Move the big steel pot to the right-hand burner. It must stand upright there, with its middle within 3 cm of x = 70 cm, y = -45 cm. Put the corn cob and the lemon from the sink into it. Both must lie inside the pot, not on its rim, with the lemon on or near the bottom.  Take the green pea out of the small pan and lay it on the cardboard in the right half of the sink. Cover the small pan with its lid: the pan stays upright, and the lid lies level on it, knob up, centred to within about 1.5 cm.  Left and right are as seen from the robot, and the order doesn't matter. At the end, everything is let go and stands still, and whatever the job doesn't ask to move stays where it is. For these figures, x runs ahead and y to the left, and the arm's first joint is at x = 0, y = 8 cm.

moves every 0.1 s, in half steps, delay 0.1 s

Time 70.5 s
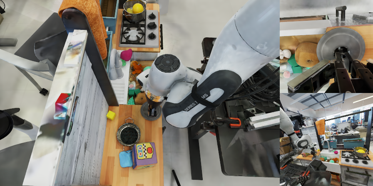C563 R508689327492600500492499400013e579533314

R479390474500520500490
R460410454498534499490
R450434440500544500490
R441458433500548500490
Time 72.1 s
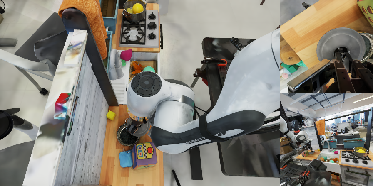C563 R493677307493600503448499415013e585535297

R487484500
R494488500
R498494499
hold
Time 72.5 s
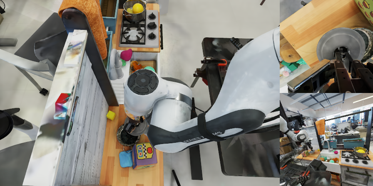C563 R491675307493600503446499416013e585535297

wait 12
R494500494
R485500487
R462500467
R438500449501500498490
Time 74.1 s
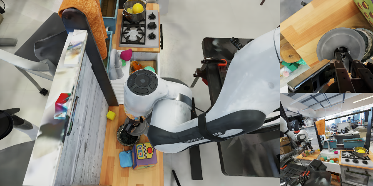C563 R490674306493600503446499416013e585536296

R431512445
R431524451
R453540470
R469550486
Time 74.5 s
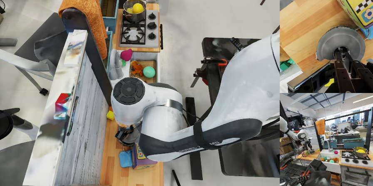C563 R483674298494600503446499416013e584540296

R484552499
R491546503
R491534503
R489524501
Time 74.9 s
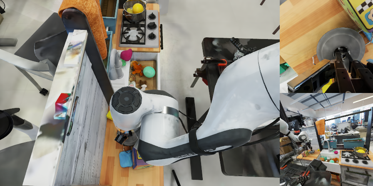C563 R484680299496600504446501416013e582545295

R486516498
R483510495
R481508494
R481508494
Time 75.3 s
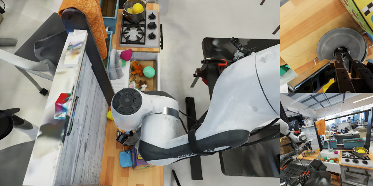C563 R485681299496600505446502416013e582546295

R481508494496500505516
R481508494498500506516
R485510495497500503516
R491510495497500501508
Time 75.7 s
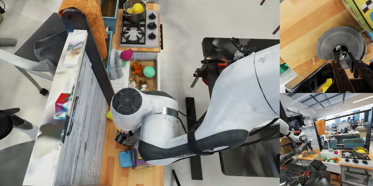C563 R483682299495600504446501416030e582546295

R495508496
R497504497
hold
hold
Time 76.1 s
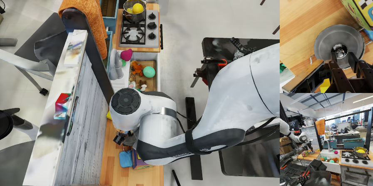C563 R482682299494600504446500416030e581547296

hold
R504502499
R504502501
R510490501
R518478503
R526444504
R534410504
R552372502500500500530
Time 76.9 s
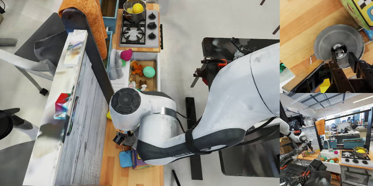C563 R482681298494600503446500416030e582546296

R569344501501500498530
R579346502501498498528
R585360502501498496518
R578392506502498494509
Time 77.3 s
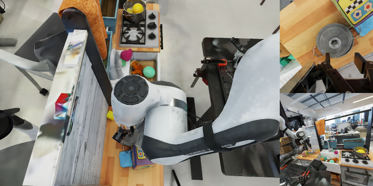C563 R485662297491600503446498416060e588531295

R568420509502500494500
R555448511502500492500
R544462512502502492500
R536474511502502494500
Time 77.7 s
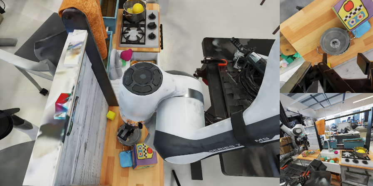C563 R490654296492600502447498416060e593522295

R532478512504502495500
R530478512
R529478509
R527478508
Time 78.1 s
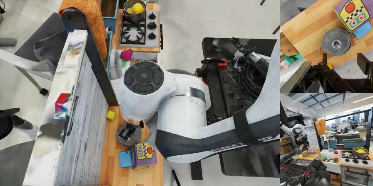C563 R490654296492600503446498416060e593522295

R527478508
R525480508
R518484503
R512490502
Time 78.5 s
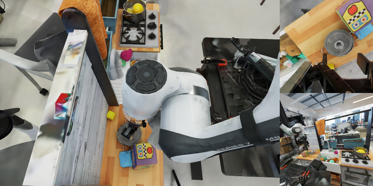C563 R493651297494600504446500416060e595520294

R504496501
hold
R496504501
R496504501
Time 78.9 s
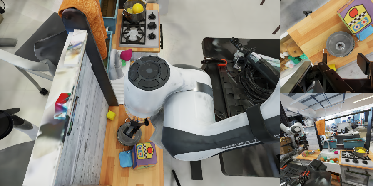C563 R494650298494600504446500416060e596518295

R494504498
R494504498
R494504498
R494504498
R494504498
R494504498
R494504498
R494504498
R494504498
R496504499
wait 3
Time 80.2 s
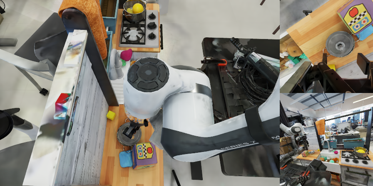C563 R494651298494600504446501416060e595519294

hold
hold
hold
hold
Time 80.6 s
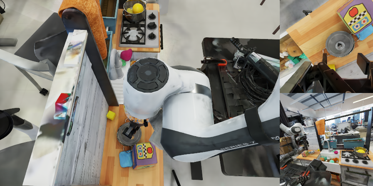C563 R494651297494600504446501416060e595519294

hold
hold
hold
hold
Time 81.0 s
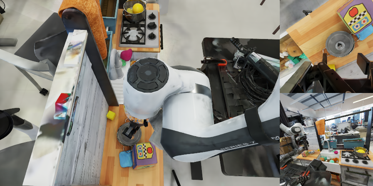C563 R494651297494600504446501416060e595519294

hold
hold
hold
hold
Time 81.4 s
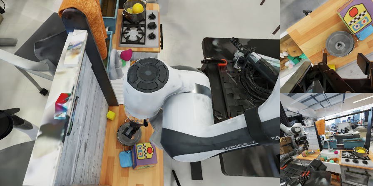C563 R494651297494600504446501416060e595519294

done
